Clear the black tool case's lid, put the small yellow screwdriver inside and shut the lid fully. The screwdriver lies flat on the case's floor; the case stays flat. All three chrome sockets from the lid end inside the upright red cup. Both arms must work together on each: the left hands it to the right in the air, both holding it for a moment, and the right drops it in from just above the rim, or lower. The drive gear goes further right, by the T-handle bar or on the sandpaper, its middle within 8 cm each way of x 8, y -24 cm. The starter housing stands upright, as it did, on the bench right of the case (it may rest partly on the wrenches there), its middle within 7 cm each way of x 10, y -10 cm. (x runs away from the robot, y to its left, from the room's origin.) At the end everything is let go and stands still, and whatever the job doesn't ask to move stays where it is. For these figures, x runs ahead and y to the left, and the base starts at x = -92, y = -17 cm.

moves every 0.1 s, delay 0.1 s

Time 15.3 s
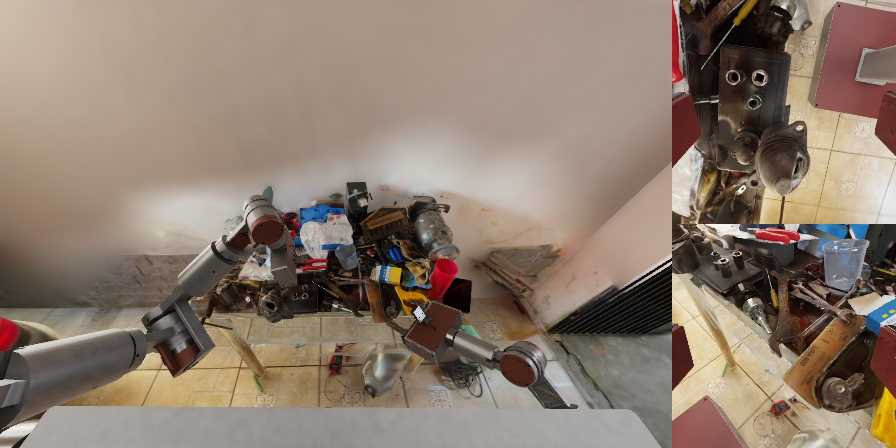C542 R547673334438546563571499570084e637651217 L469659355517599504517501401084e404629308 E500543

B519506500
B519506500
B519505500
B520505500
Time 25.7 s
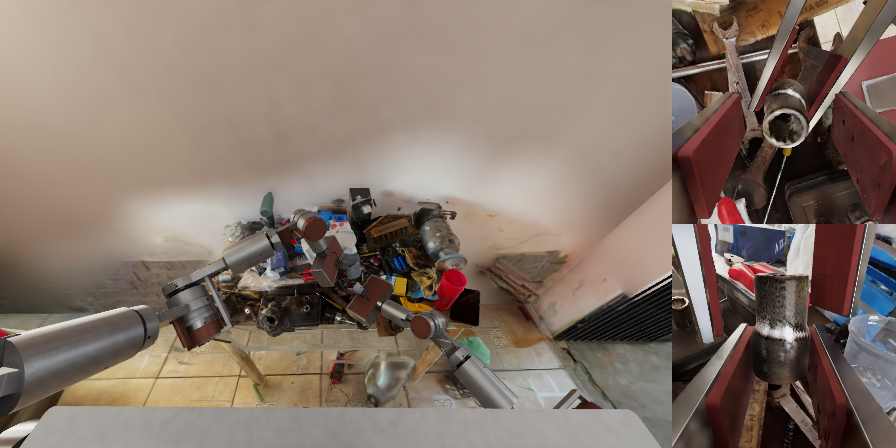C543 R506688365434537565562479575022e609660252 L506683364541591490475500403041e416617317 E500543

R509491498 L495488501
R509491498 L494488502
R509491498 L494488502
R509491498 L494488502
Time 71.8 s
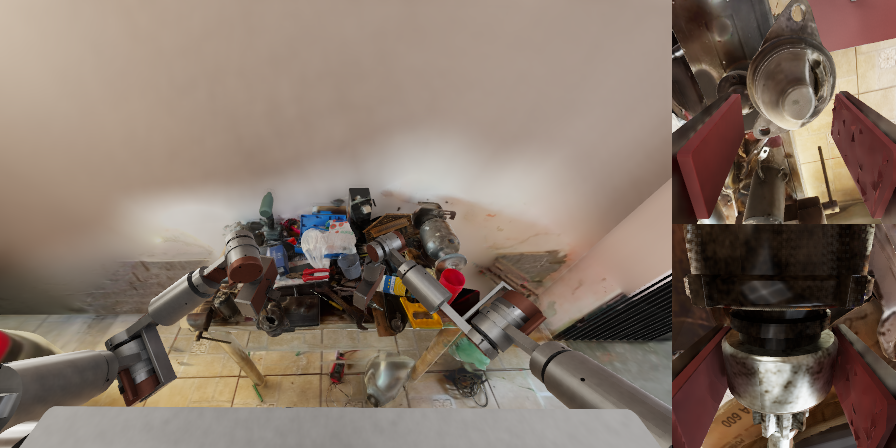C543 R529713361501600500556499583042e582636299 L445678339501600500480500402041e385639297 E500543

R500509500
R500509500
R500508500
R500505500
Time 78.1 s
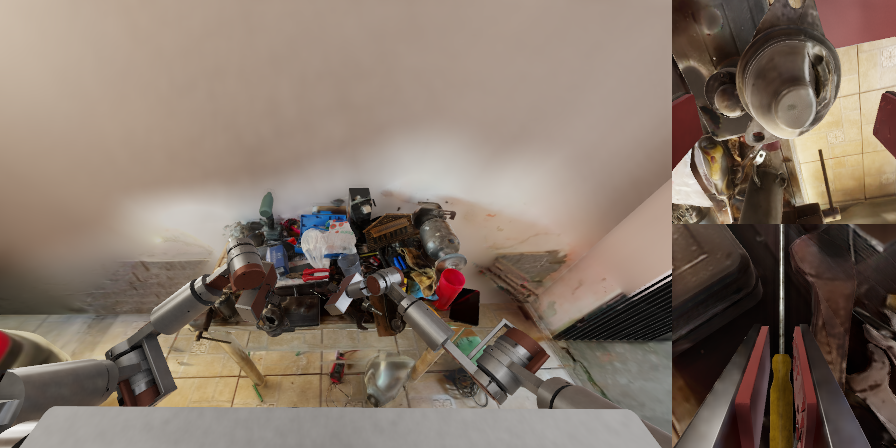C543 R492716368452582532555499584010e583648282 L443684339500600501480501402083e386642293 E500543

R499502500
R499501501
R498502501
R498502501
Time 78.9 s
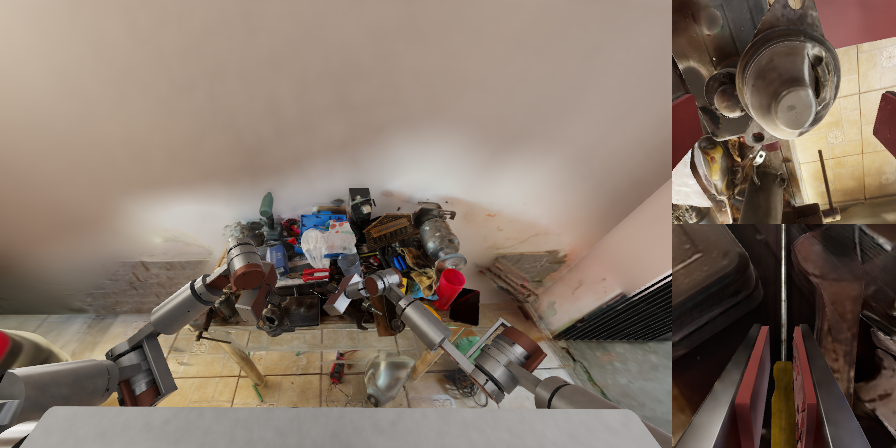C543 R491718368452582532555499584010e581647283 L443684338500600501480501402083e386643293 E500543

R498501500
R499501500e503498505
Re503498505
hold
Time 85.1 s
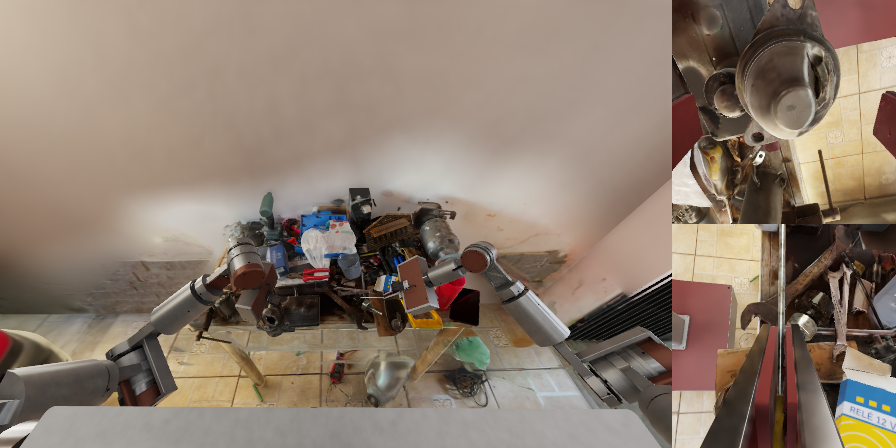C543 R542678347442581513498483599002e637642279 L443684338500600501480501402083e386643293 E500543

R502499499
hold
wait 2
L500506500
L500512499
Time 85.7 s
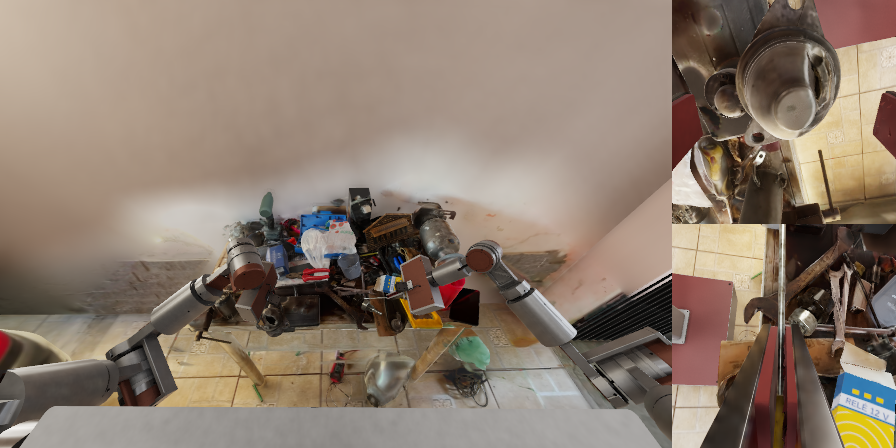C543 R543677346443581513496482598002e639641279 L443684338500600501480501402083e386643292 E500543

L501514499
L501510500
L500511500
L500513500
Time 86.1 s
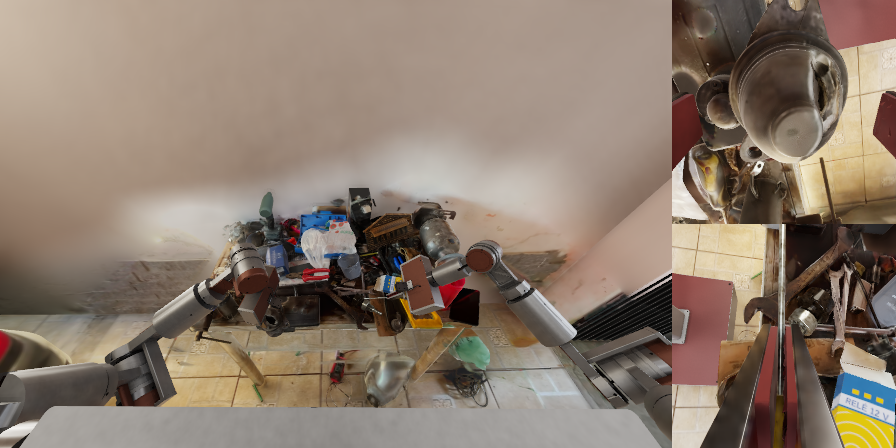C543 R543677346443581513496482598002e639641279 L444689338500600501480501402083e386644291 E500543

L500514499
L500514500
L500508500
L500507500e503505494
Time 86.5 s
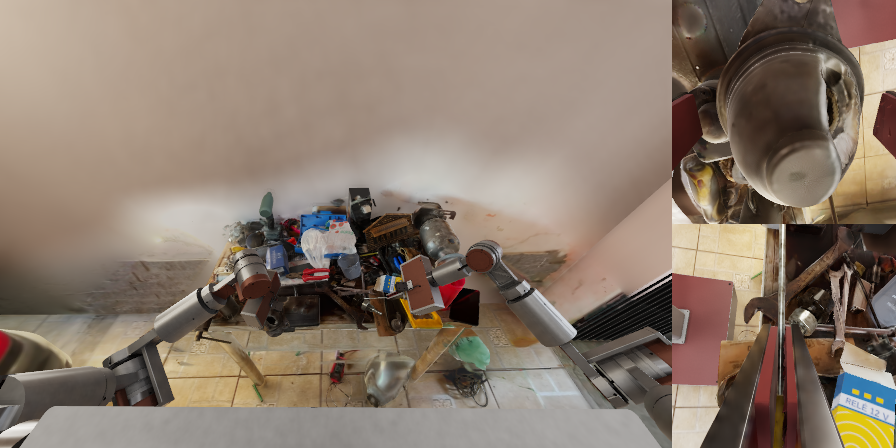C543 R543677346443581513496482598002e639641279 L444694338500600500480500402083e385645289 E500543

L500509500e504505493
L501508499
L500507500
L500507500
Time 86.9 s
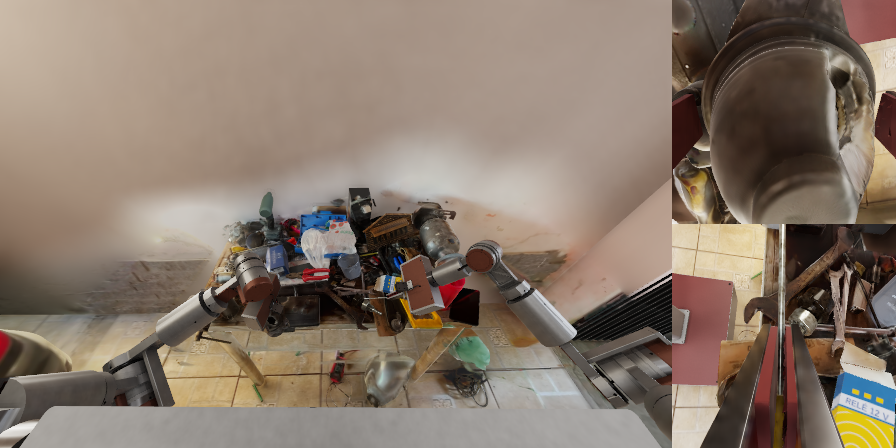C543 R543677346443581513496482598002e639641279 L444697338500600500480500402083e386646287 E500543

L500507500
L500504500
hold
L500500500500501500460
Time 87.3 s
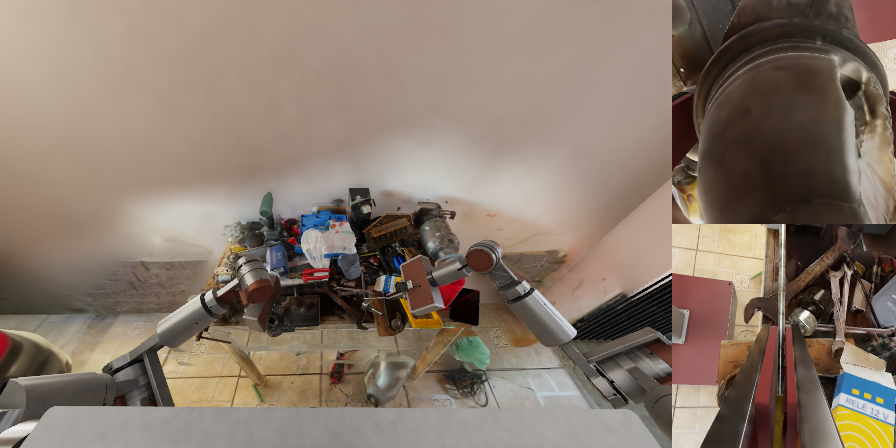C543 R543677346443581513496482598002e639641279 L444699338500600500480500402083e386647286 E500543

L500500500500501500460
L500500501500500500460
L500500500500500499460
L500500500500500500460
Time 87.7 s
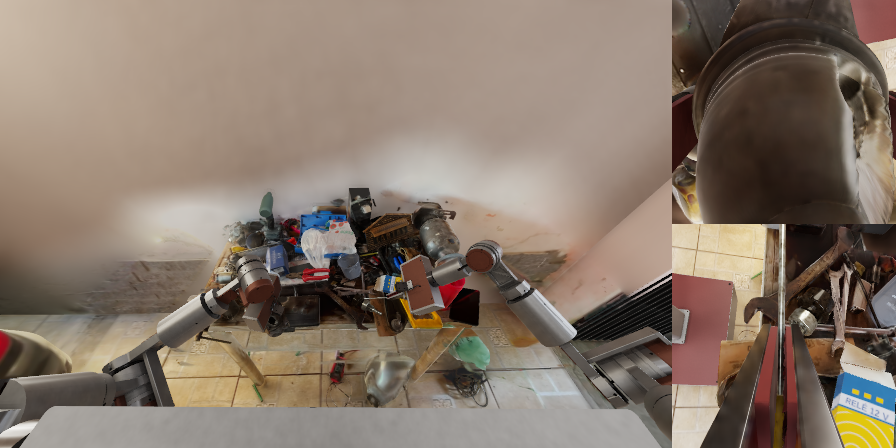C543 R543677346443581513496482598002e639641279 L444699338500600501480500402081e386647286 E500543

L501495500
L500490500
L500487500
L500485501
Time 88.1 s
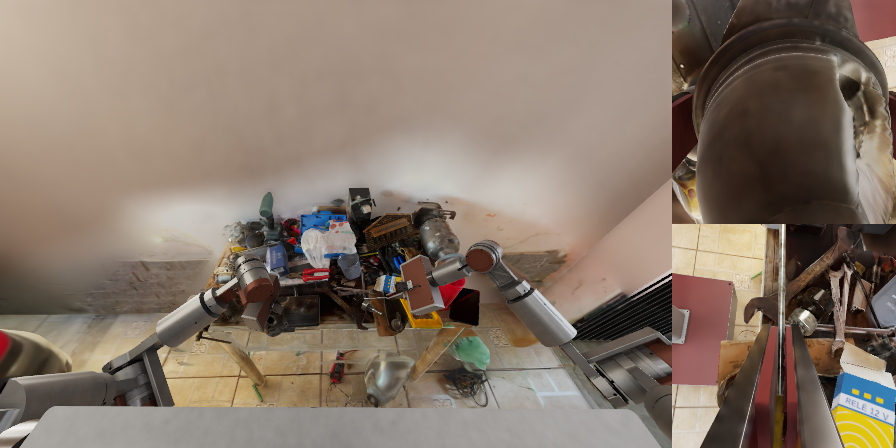C543 R543677346443581513496482598002e639641279 L443698338499600500480500402081e386647287 E500543

L500486500
L500492500
hold
hold
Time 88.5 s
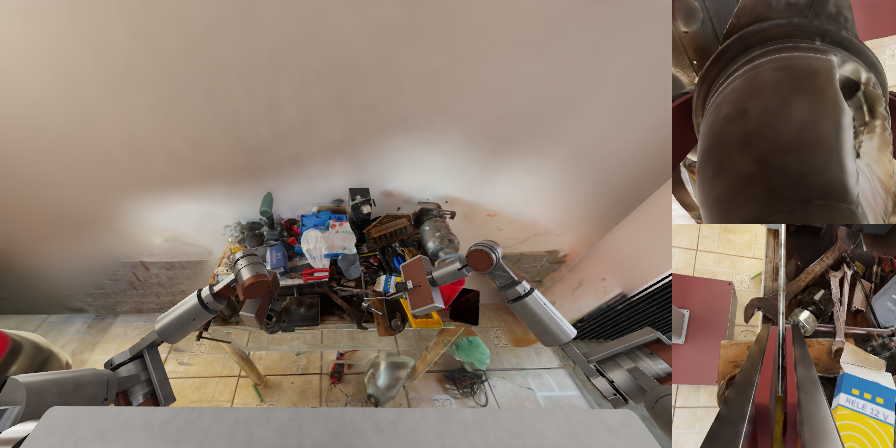C543 R543677346443581513496482598002e639641279 L443694338499600501480500402081e386646288 E500543

hold
L501500501500501499490e500500500
L504501502500503499490e503500502
L508502503500507500490e507499504
L513502505500511500490e510498506
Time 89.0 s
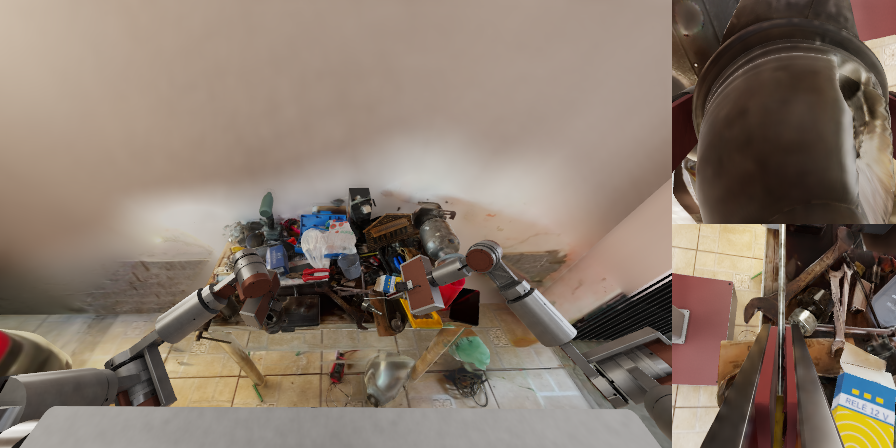C543 R543677346443581513496482598002e639641279 L443694338499600500478500402081e387646288 E500543

L517503506499514499490e513497508
L520503507499516499490e515497508
L524503508500518499490e518496509
L526503508500521499490e520495510
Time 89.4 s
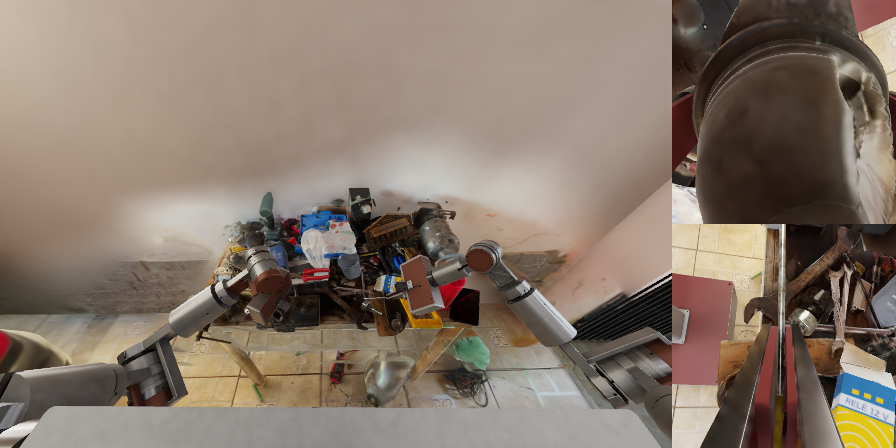C543 R543677346443581513496482598002e639641279 L450695341500600499459499409081e392644291 E500543

L528502509500523499490e521494511
L530502509500524499490e523492511
L530502509500525499490e524492511
L531501509500526499490e525491511
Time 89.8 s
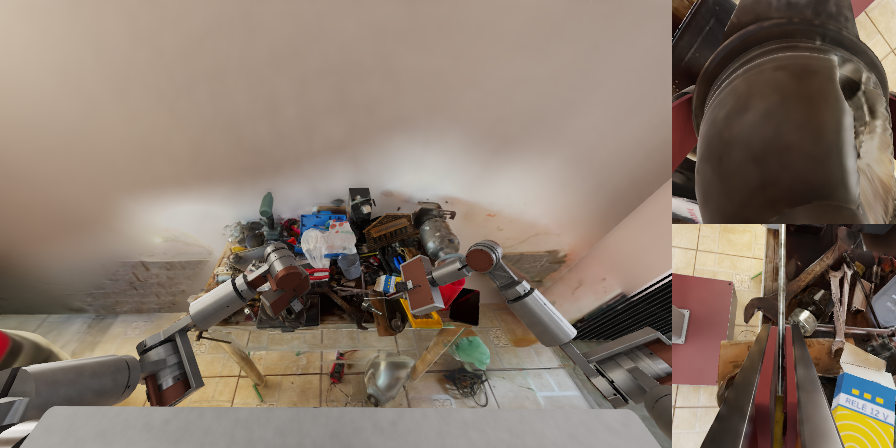C543 R543677346443581513496482598002e639641279 L463696345500600499427499432081e402641296 E500543

L532500509500526499490e525490511
L531499508500526499490e525489510
L531498507501526499490e524488510
L529498507501526499490e524488509
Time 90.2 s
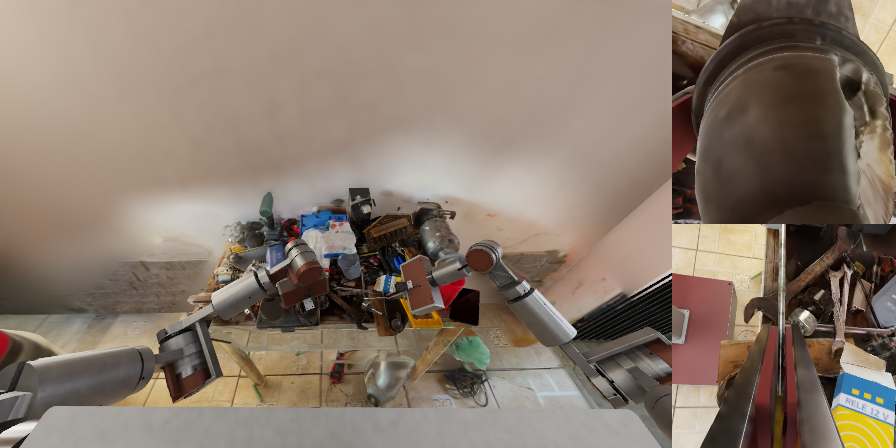C543 R543677346443581513496482598002e639641279 L474697348500600498408500461081e411638300 E500543

L528498507501525500490e524488508
L526498506501523500490e523487508
L524497505501521500490e520488507
L522496505501520500490e519489506
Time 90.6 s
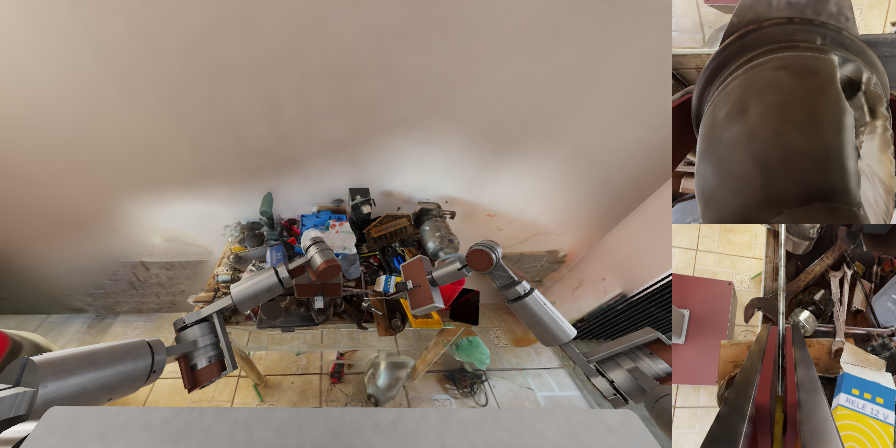C543 R543677346443581513496482598002e639641279 L487696350500600499400500502081e422632303 E500543

L519497504501518500490e517490504
L515498503500514500490e513491503
L513497502500512500490e511492503
L509498502501509500490e508495502
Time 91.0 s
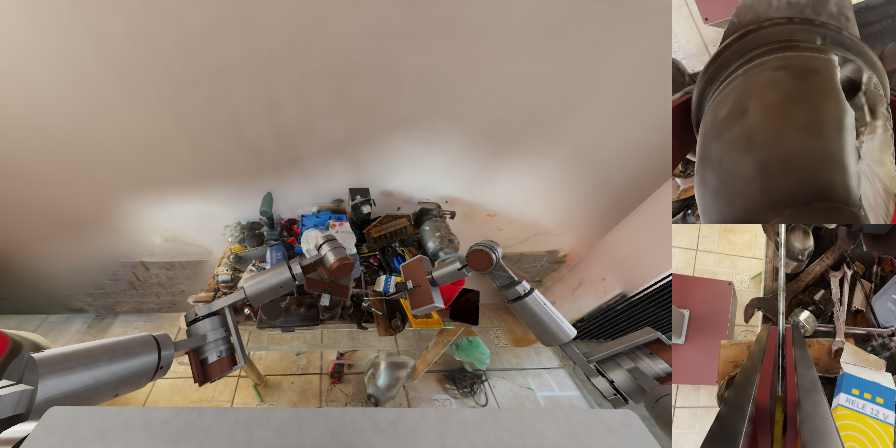C543 R543677346443581513496482598002e639641279 L493695352499600500403499525081e428628305 E500543

L505499501501505500490e504497501
L502500500e502499500
hold
hold
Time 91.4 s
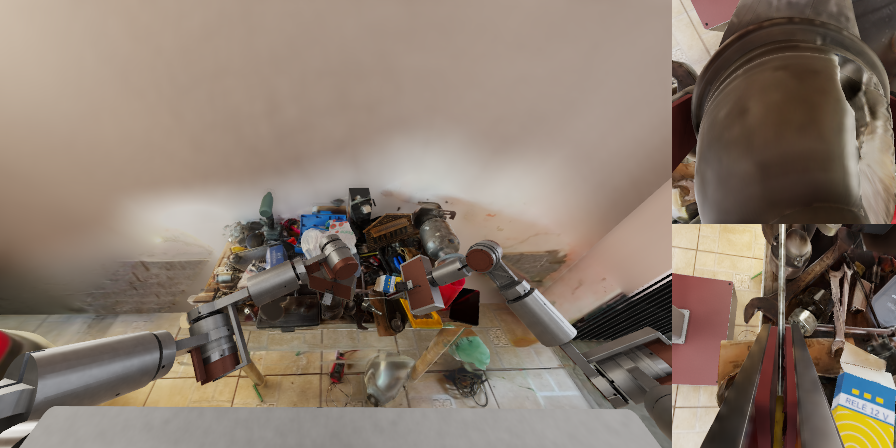C543 R543677346443581513496482598002e639641279 L496695352499600500405499533081e430627305 E500543

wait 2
L501506500
L500512500
L500514500
L500509500
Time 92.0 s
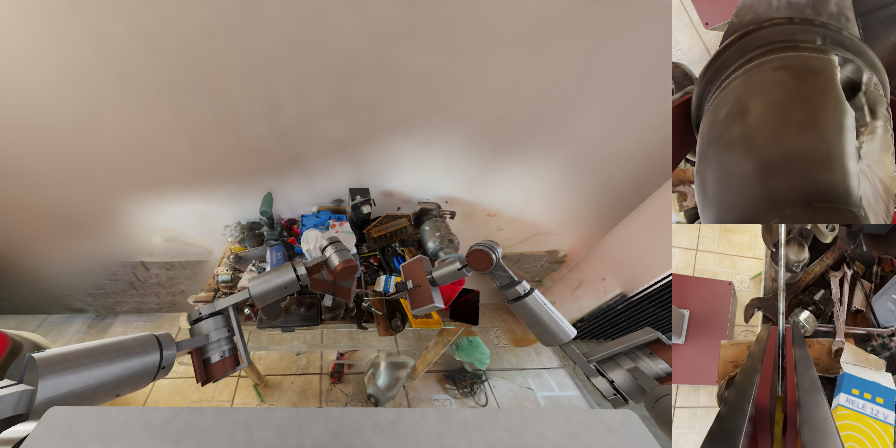C543 R543677346443581513496482598002e639641279 L496698352500600500406499533081e430628305 E500543

L500509500
L500512500
L500514500
L500513500
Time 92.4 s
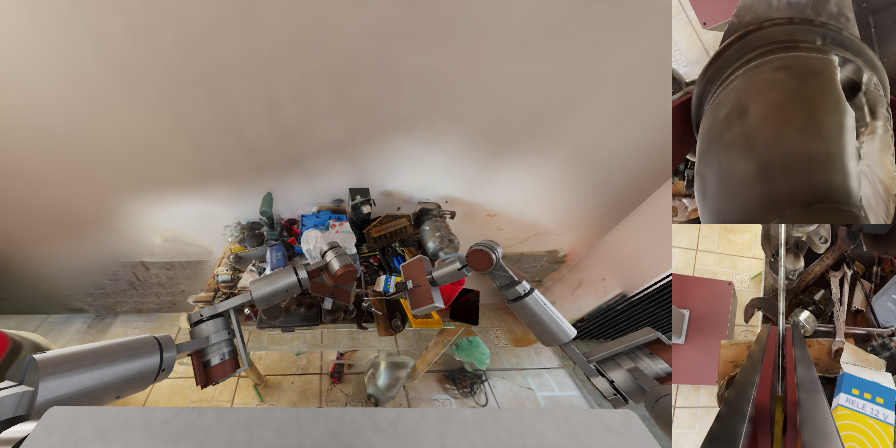C543 R543677346443581513496482598002e639641279 L496703352500600500406499533081e430628304 E500543

L501511500
L501511500
L500510500e505504494
L500509500e505504494
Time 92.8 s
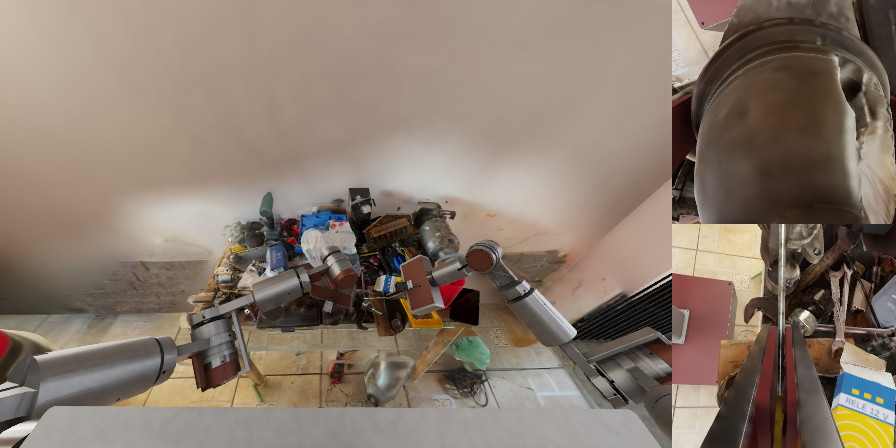C543 R543677346443581513496482598002e639641279 L496707352500600500406499533081e431629303 E500543

L501505499
hold
L500500500500500500514
hold
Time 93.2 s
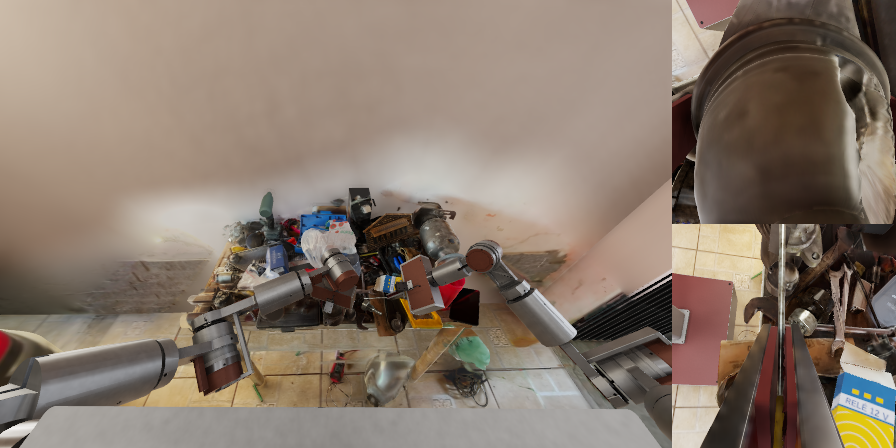C543 R543677346443581513496482598002e639641279 L496709352500600501406499533081e432630302 E500543

hold
hold
hold
hold
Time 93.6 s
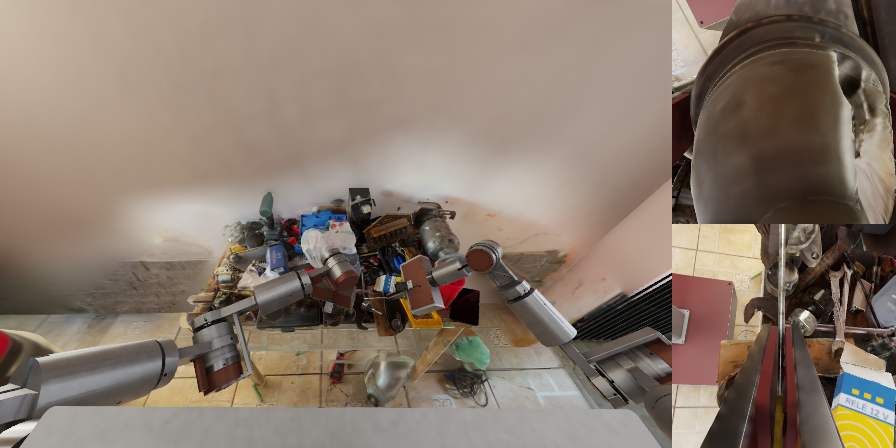C543 R543677346443581513496482598002e639641279 L496709352500600501406499533085e432630302 E500543

hold
L500494500
L500488500
L500487500
L500487500
L500486500
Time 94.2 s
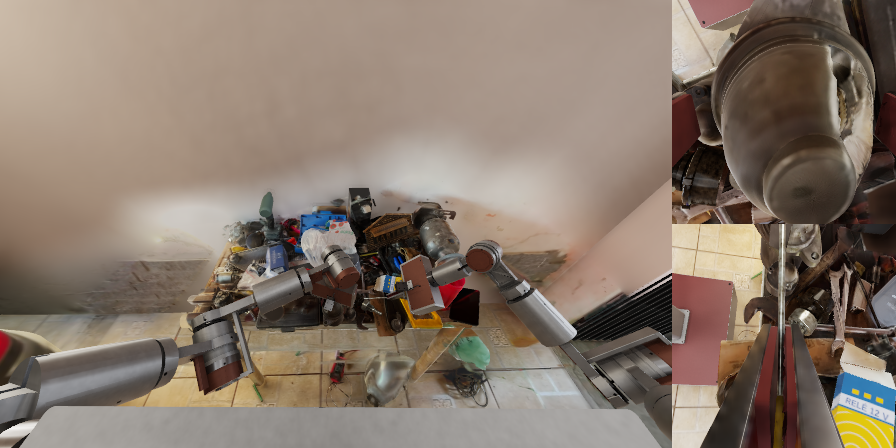C543 R543677346443581513496482598002e639641279 L497704352500600501406499534085e432629302 E500543

L499486500
L499486500
L499487500
L500486500
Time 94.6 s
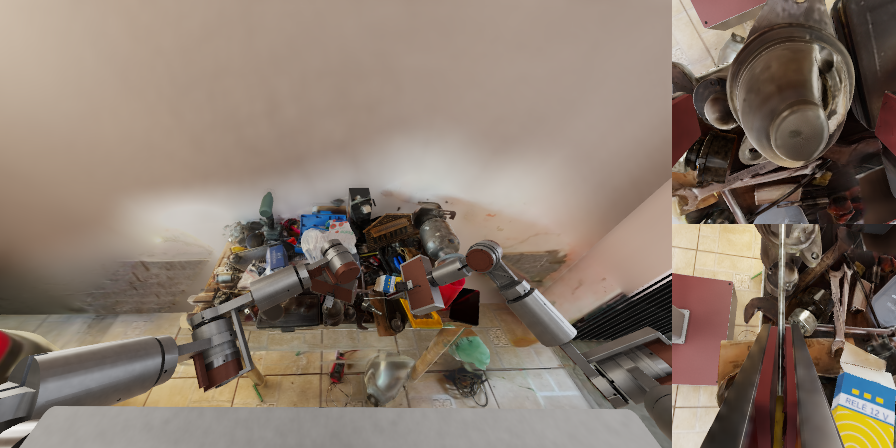C543 R543677346443581513496482598002e639641279 L497698352500600501406499534085e432629303 E500543

L500489500
L498490500
L496488500
L495487499
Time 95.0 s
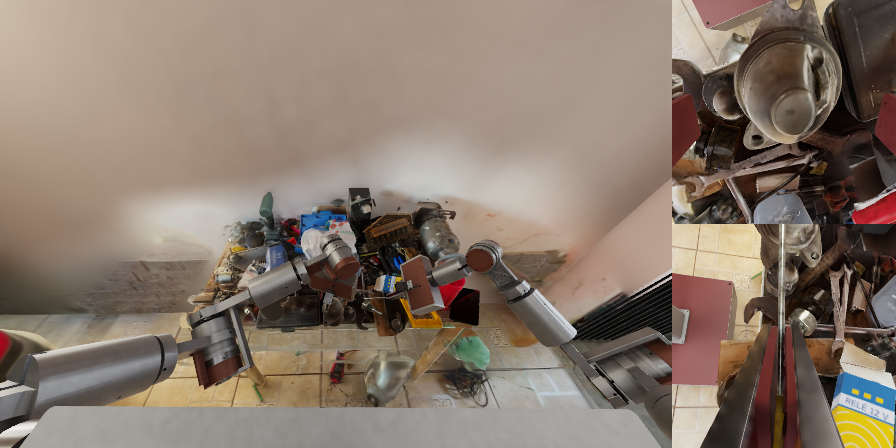C543 R543677346443581513496482598002e639641279 L496693352500600501406499534085e431628304 E500543

L495487499
L495487499
L495487499
L495487499
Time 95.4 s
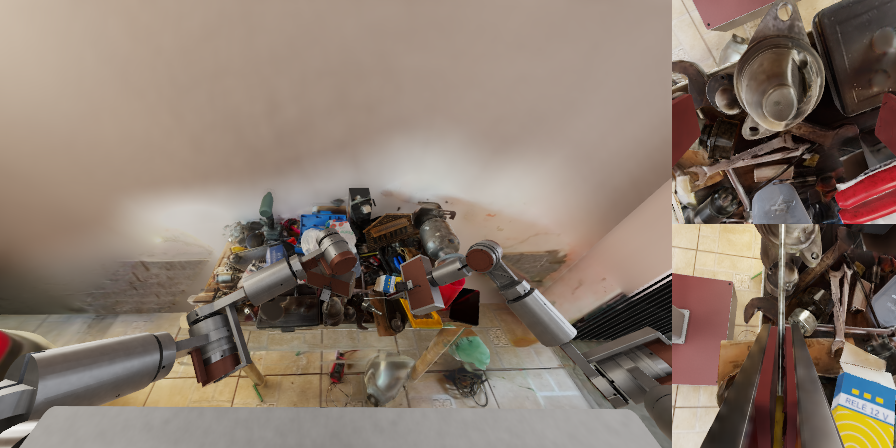C543 R543677346443581513496482598002e639641279 L495688352500600501406499534085e430628305 E500543

L496490499e494496506
L495490499e493496506
L494488499
L494488499
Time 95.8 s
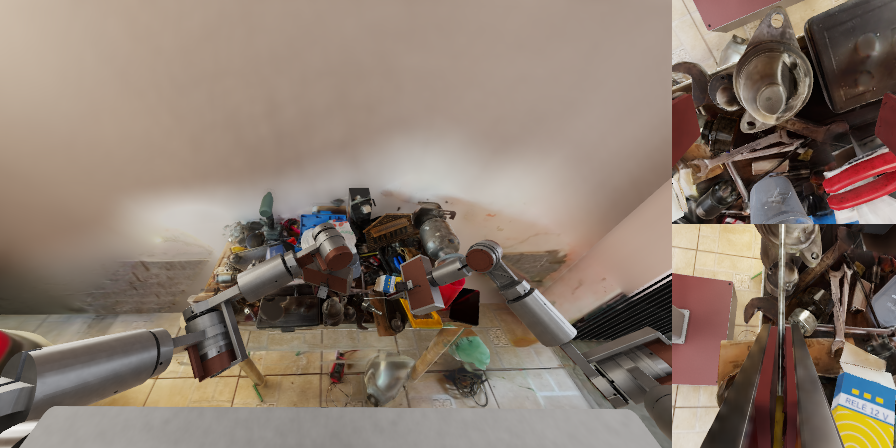C543 R543677346443581513496482598002e639641279 L493683351500600501406500533085e427627307 E500543

L494490499
L497494500
L499499500
hold
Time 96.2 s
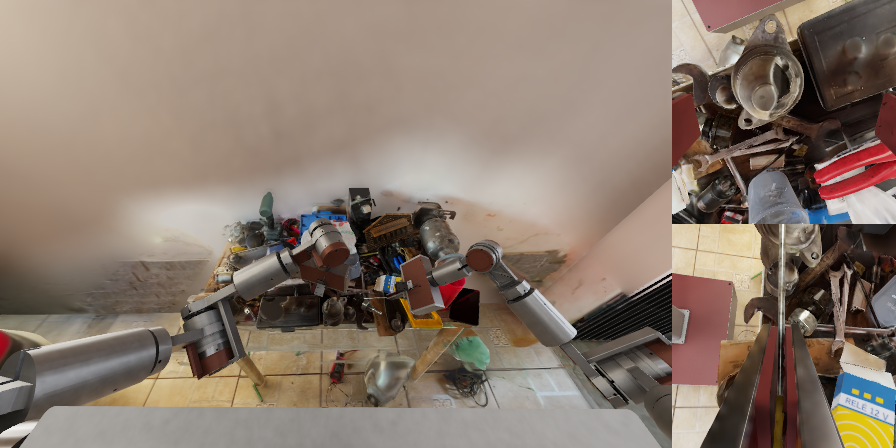C543 R543677346443581513496482598002e639641279 L491679351500600501406499534085e426627307 E500543

hold
L500501499500499499500e500502499
L501506498501495498500e498507495
L503512496502491497500e497514488
L505517495504488495500e495521482
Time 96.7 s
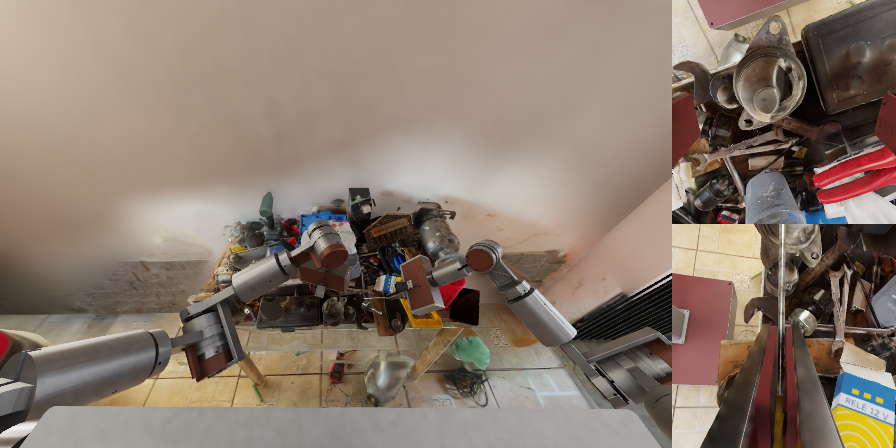C543 R543677346443581513496482598002e639641279 L491681350502600502404501529085e425629305 E500543

L506521493505483493500e492527475
L505523490505480491500e491531469
L504523487504478490500e490533462
L503522486504475489500e490533458
